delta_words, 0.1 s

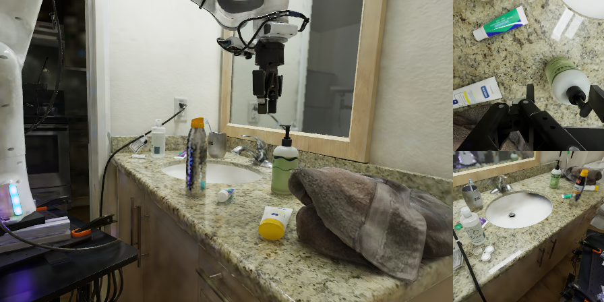R 105 2 760, 2 100 2, 51 -2 86, 62. Camera 220, 1 14 99, 100 -4 0

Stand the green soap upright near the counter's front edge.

R right 62 down 3 away 12 tipnear 1 cw 14 tipleft 1 open 1
